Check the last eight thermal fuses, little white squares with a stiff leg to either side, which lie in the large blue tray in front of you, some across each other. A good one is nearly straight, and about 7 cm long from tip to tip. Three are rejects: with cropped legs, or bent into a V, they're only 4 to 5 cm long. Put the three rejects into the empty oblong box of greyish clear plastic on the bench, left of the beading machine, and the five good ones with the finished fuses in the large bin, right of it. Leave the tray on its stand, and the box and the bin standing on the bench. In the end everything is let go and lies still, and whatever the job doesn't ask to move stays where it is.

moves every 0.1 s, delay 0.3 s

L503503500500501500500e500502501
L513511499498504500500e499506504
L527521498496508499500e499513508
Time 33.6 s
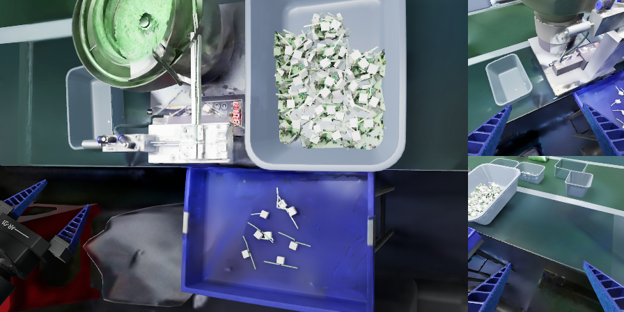C565 R551666235469560574592501538104e548606124 L345665240531559574592501461103e348613129

L541529497495513499500e498519512
L552535495494517500500e498523516
L562538492493521500500e499527520
L569539489493524501500e500530525
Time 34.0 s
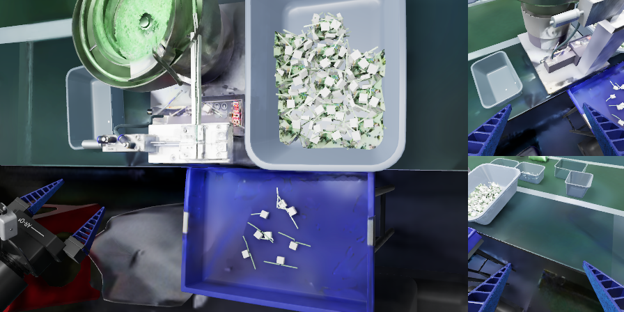C565 R551666235469560574592501538104e548606124 L352671240537562569588499453103e348616131

L571538486494527503500e501530528
L572535483495530505500e501530532
L568532481496531507500e503529536
L562527480497532509500e505528538
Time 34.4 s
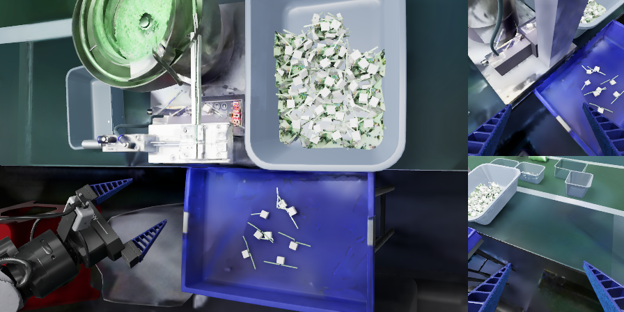C565 R551666235469560574592501538104e548606124 L377688236554570547570495429103e347627140

L553524480499532511500e506525539
L544520483502531512500e507521539
L535516486503529513500e508517538
L526512490505527514500e508514537
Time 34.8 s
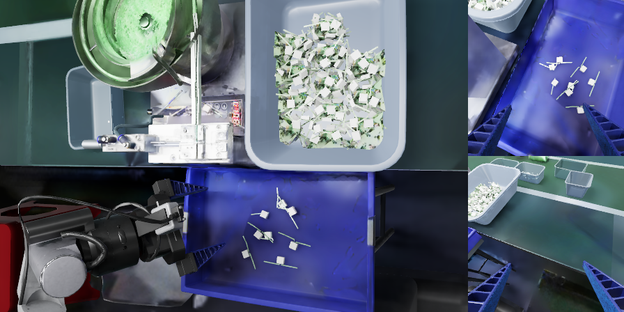C565 R551666235469560574592501538104e548606124 L403702228558580516532496405103e348639154

L519509495506525514500e508511534
L513506498507522513500e508508531
L508503502507518511500e507506526
L505502502506514509500e506504521
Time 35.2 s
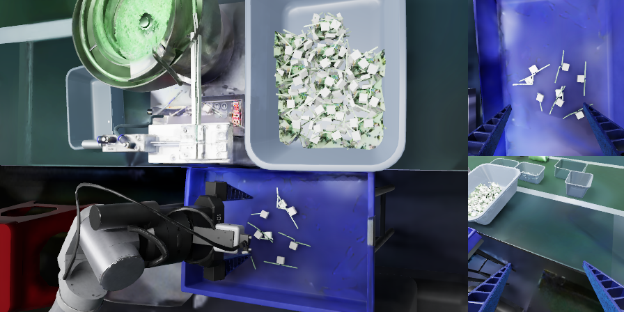C565 R551666235469560574592501538104e548606124 L415710223543590499492503400103e351645169

L503500503505510507500e505502516
L502500502503506504500e503501510
L502499501501503501500e502501504
hold
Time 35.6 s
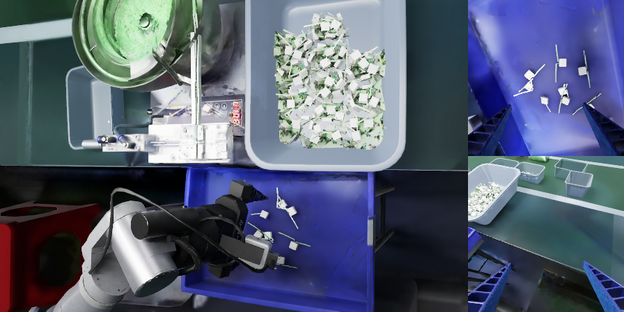C565 R551666235469560574592501538104e548606124 L417711224528596499468508406103e354648179

hold
hold
hold
L503501500500502501500e503501504
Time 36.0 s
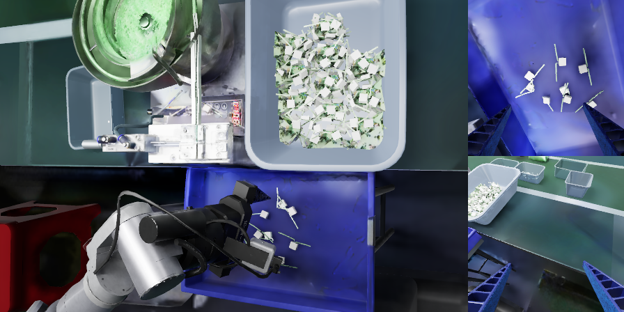C565 R551666235469560574592501538104e548606124 L418711224525597500464509407103e355648182

L511503499500507503500e508504514
L519506498501513505500e515505526
L523507498503519508500e521505536
L522507499504522512500e526503542
L517505502506523513500e529499543
L510504507507521513500e526496538
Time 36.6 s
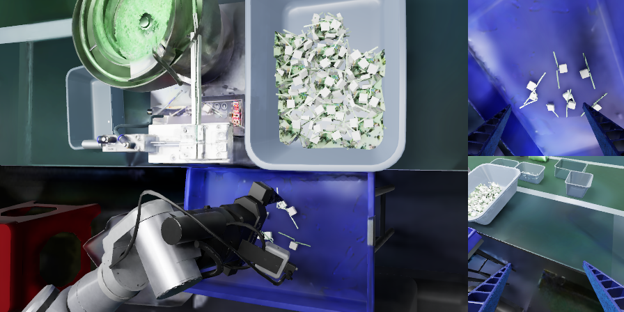C565 R551666235469560574592501538104e548606124 L423712224520598498452508413103e359650189

L504503509507517512500e522495530
L501501507505511508500e515496519
L500501503502504504500e506498508
hold
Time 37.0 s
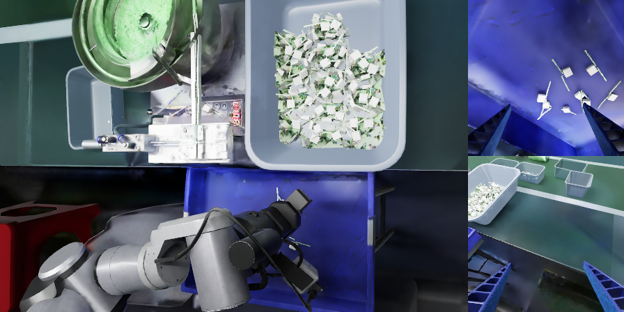C565 R551666235469560574592501538104e548606124 L429714226501600502427503432103e368649205

hold
hold
hold
L498504502500501500460
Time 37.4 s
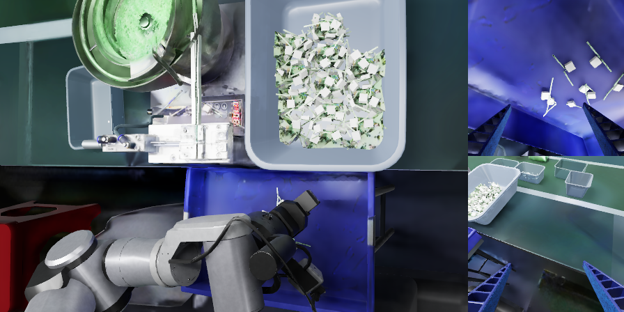C565 R551666235469560574592501538104e548606124 L430714227496600505422501437103e371649209

L497507503500503500460
L497508504500503501460e495489514
L498509504500503500460e496487519
L498508506501503500468
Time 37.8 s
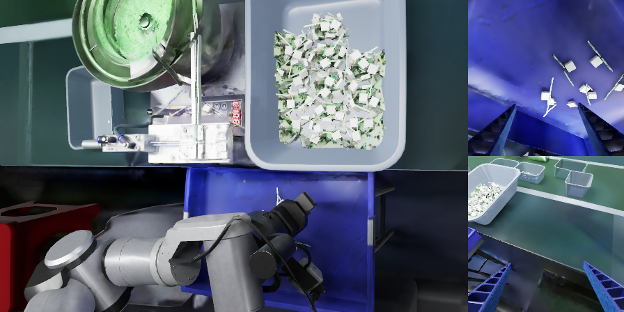C565 R551666235469560574592501538104e548606124 L430715227497600505422501437089e371649209

L497509504500502501484
L499509504500503500500e499489514
L499508504500503500500e499486518
L497508504
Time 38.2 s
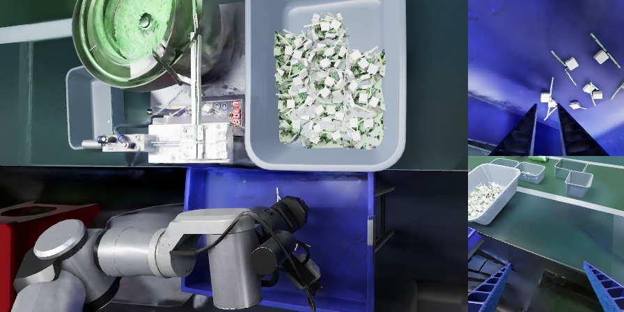C565 R551666235469560574592501538104e548606124 L428718229496600506420500441030e369645213

L499509501
L499509500e502492511
L500506499e502488515
L499504503
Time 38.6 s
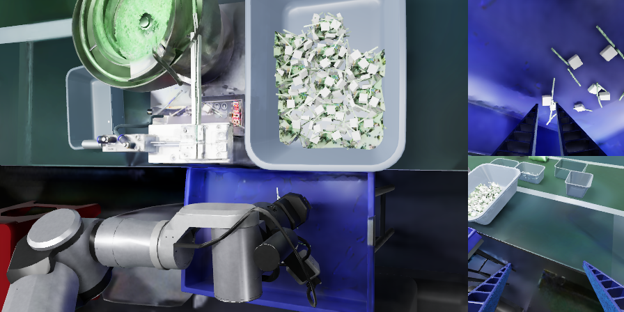C565 R551666235469560574592501538104e548606124 L428722230496600506418500443026e369641218

L500505501
L500504500500500500473
L500502499500500500473e501494506
L500501499499500500483e501494507
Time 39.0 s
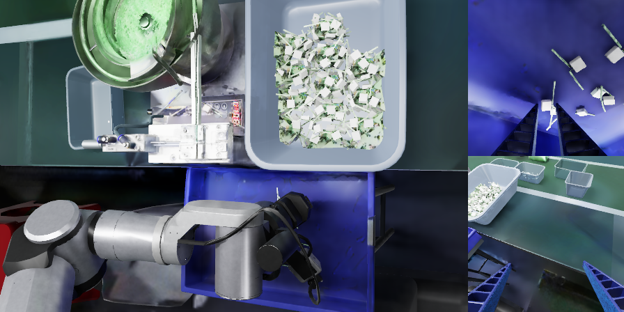C565 R551666235469560574592501538104e548606124 L428725231496600506418500443026e370639222

L501500499499501500483
L501500499500501500483
L500495499
L500489499
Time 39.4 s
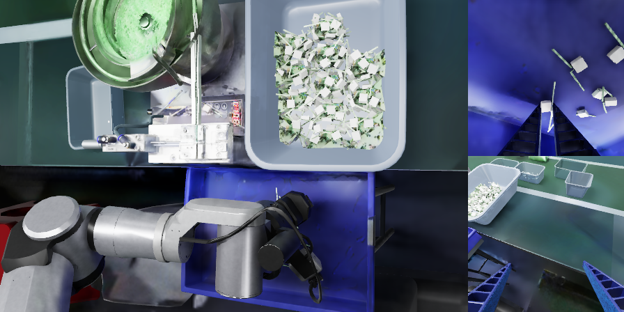C565 R551666235469560574592501538104e548606124 L428725231496600506418500443017e370637223

L500486500
L501485501e500485513
L501490501e501487512
L501496502
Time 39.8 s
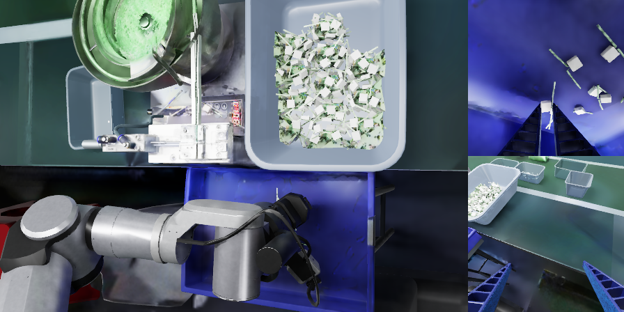C565 R551666235469560574592501538104e548606124 L427723230496600506417499444017e370636224

hold
hold
hold
L525477510501501495490e510493510
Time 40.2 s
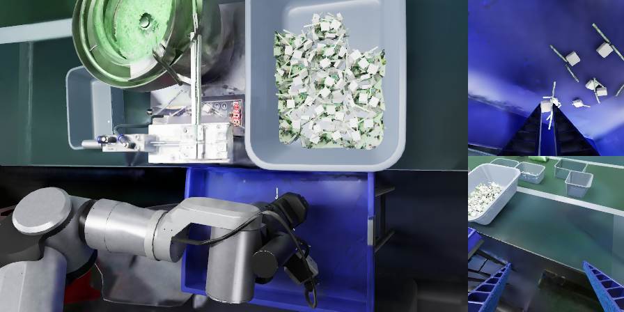C565 R551666235469560574592501538104e548606124 L428720231496600506417500444017e370633227

L574426524503505487490e533477528
L604383524505512481490e553462538
L566422512504509487490e533473523
L535452502503507493490e520482512
L514476497501504498490e510491506
L509488501502502497490
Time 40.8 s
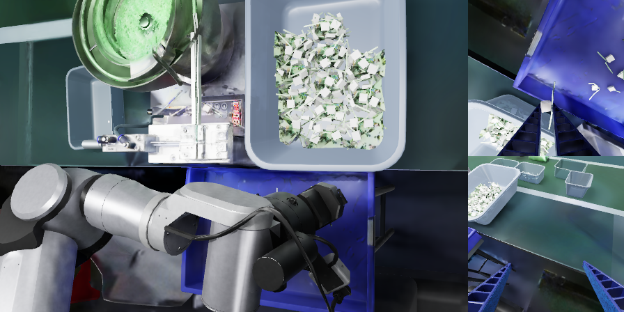C565 R551666235469560574592501538104e548606124 L455691237513599509414516452017e382625237

hold
hold
hold
hold
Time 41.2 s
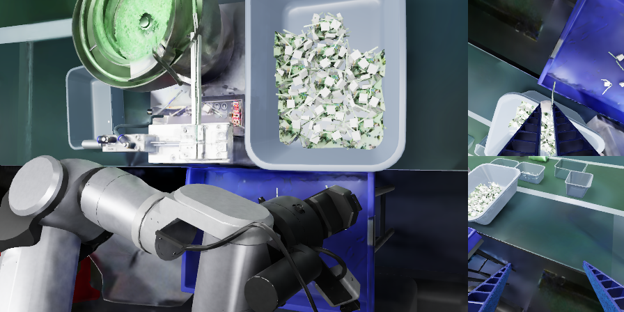C565 R551666235469560574592501538104e548606124 L461682237518598510412521457017e387621239

L506500506500498499490e502503499
L518501523501492494490e504513494
L527504545501484489490e505525487
L523512561501477488490e507533480
L508523569500472491490e509536475
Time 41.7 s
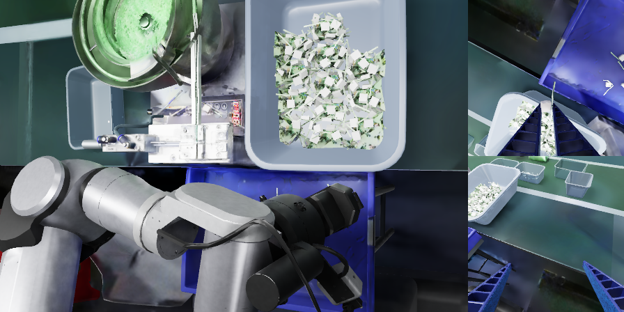C565 R551666235469560574592501538104e548606124 L463682240520597511414523454017e387623238

L487536565498471495490e509535473
L471545551496473499490e508530473
L466545532495478502490e507523477
L475532515495487502490e505514485
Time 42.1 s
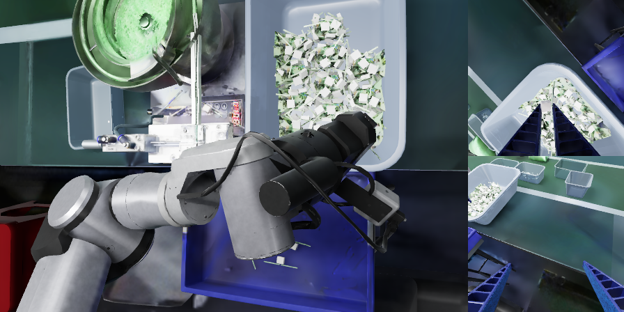C565 R551666235469560574592501538104e548606124 L469688266529593523438536431017e390635230

L489514504497495501490e502506494
L498503501
hold
hold
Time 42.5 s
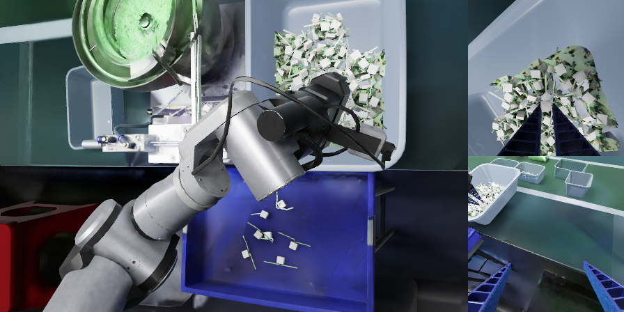C565 R551666235469560574592501538104e548606124 L458702277521595524457531415017e393643222

hold
L500496500500500500514
L500491500500500500509
L501493501501500500506
L500497501e495494507
Le494494506
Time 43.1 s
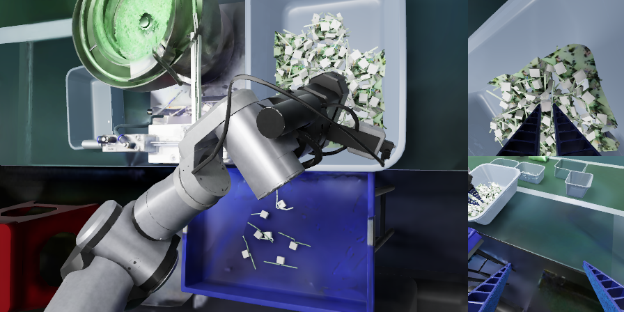C565 R551666235469560574592501538104e548606124 L458702277521595524457531415018e393644222

hold
hold
L501496497499500499500e498499501
L501489488497498496500e491498502
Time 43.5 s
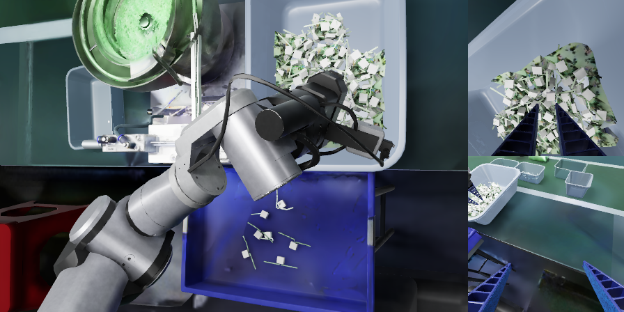C565 R551666235469560574592501538104e548606124 L457701277521595525458531415026e391642224

L500479476495496494500e482496503
L497473464494496494500e477494503
L494472455493498494500e474493503
L489474449492499496500e473492502
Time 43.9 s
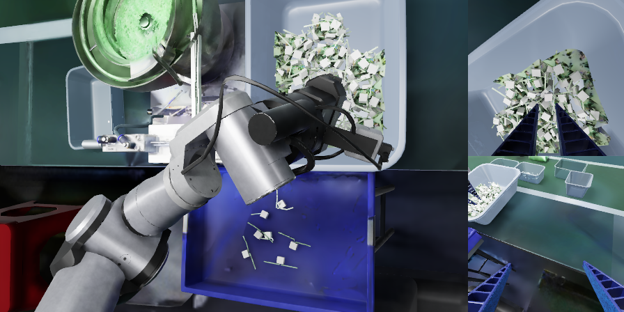C565 R551666235469560574592501538104e548606124 L458697274524594522461530413026e389641224

L484478449492499499500e476492502
L484483458494500500500e480493501
L488490474497501500500e487495500
L495497489e494498500
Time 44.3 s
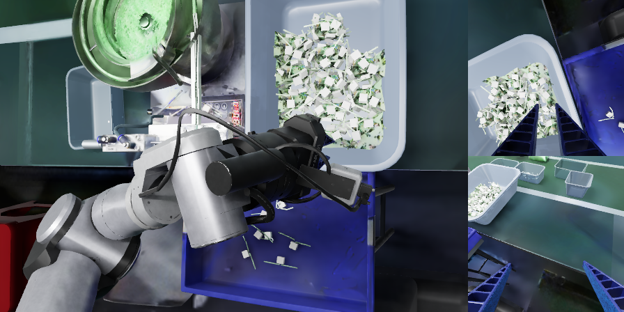C565 R551666235469560574592501538104e548606124 L456687257530594514468524409026e380639225

L498500496
L498501498
L498501499
hold
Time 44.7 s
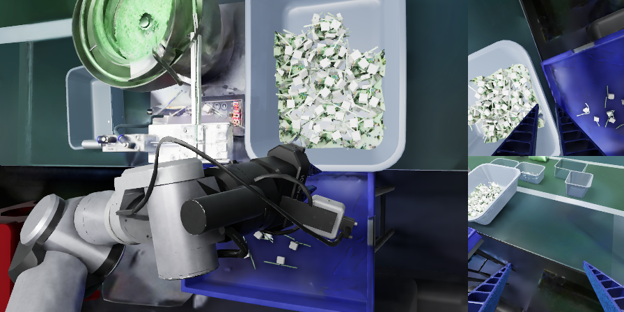C565 R551666235469560574592501538104e548606124 L452683246531595509467519407026e374637225

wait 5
L493510496499498501500e495502496
L475536483498492504500e479508483
L454564460495487507500e462512466
L441575433490487508500e452511453
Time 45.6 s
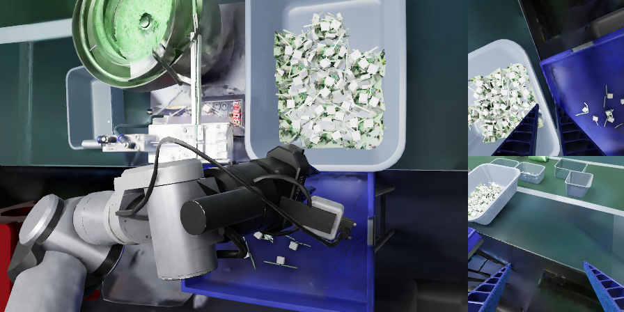C565 R551666235469560574592501538104e548606124 L451683245530595508468518407026e372637224

L440568414488489507500e452505448
L450549413488491505500e460499453
L469527436491495503500e475497469
L489509472496499501500e491499487
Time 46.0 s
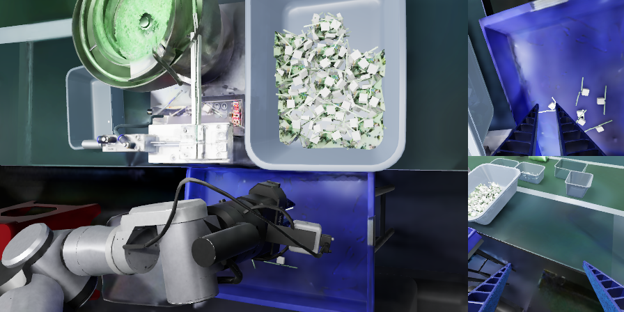C565 R551666235469560574592501538104e548606124 L435705231521597507482510402026e360640213

L499501494
hold
hold
hold
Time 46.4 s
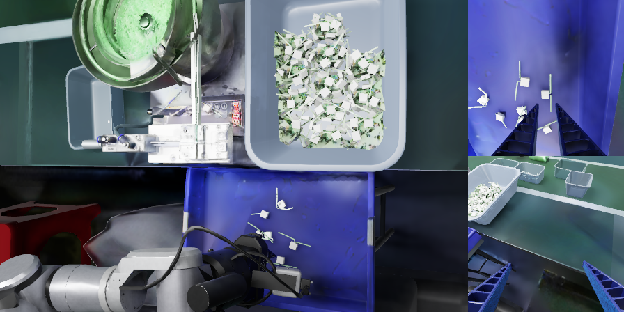C565 R551666235469560574592501538104e548606124 L422718205516599496491498400026e350640199

L501504502
L501509503
L500510502
L501509500
L501509499
L501509499
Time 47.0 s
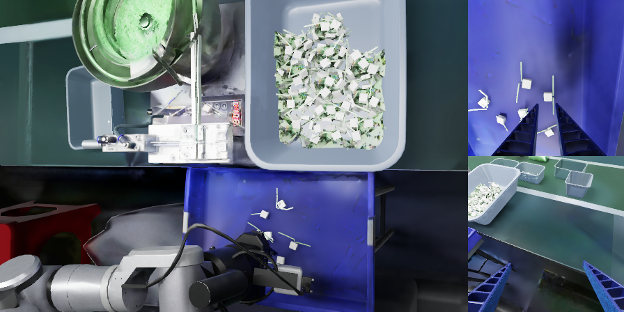C565 R551666235469560574592501538104e548606124 L422720206517599497491498400026e350640199

L500506499
L500505499
L501506499
L501505499500500500474
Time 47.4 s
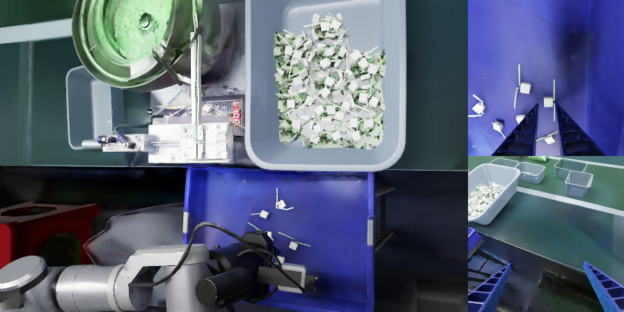C565 R551666235469560574592501538104e548606124 L422723206517599497491498400026e351641198

L500502499500500500474
L499501499500500500485
L499501500500500500485
L500501499500500500485
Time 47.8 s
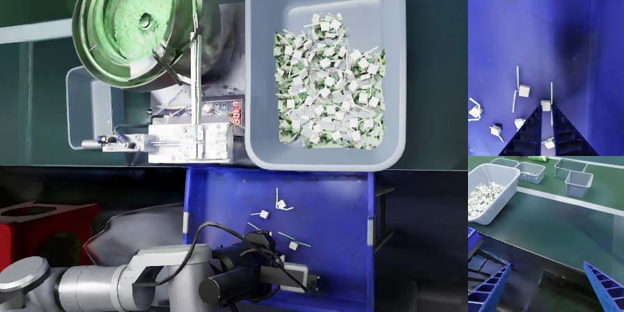C565 R551666235469560574592501538104e548606124 L423725206517599497491498400015e351642198

L500495499
L499490499
L500487500
L500486502
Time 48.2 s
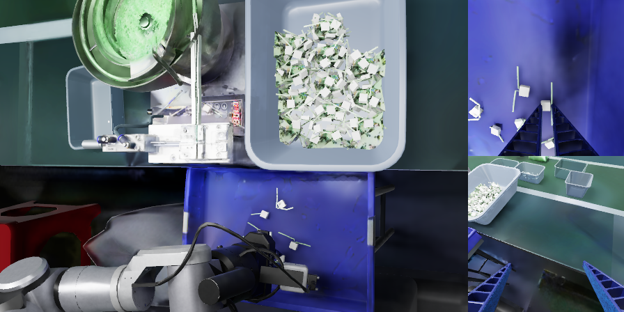C565 R551666235469560574592501538104e548606124 L423725206517598497491498400015e351642198

L501491501
L500497501
hold
hold
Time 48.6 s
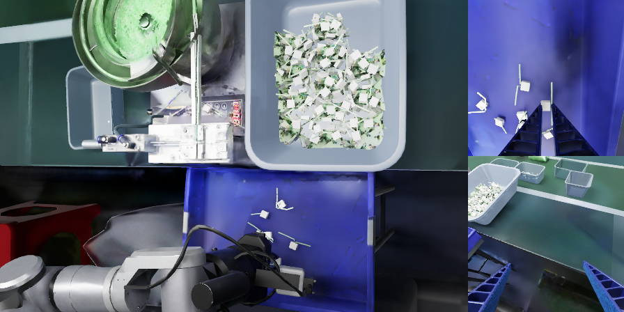C565 R551666235469560574592501538104e548606124 L423720206517598497491498400015e350641199

L506493513502500500490e505501507
L523475544506499498490e517501524
L543448575510497495490e531499542
L553425586512497493490e541493553
L554413574511500491490e544486552
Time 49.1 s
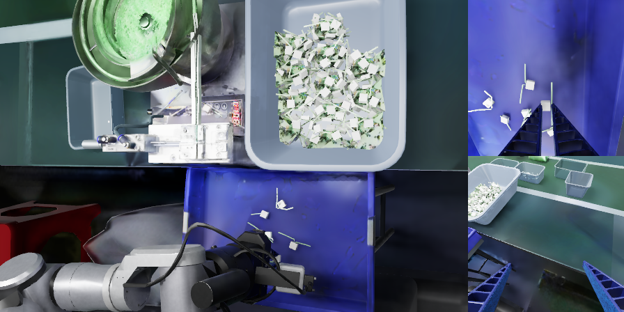C565 R551666235469560574592501538104e548606124 L425717210517599498491500400015e353641202

L545418551508502492490e539483542
L528444529506502494490e527486527
L511477511503500497490e510494510
L502496502
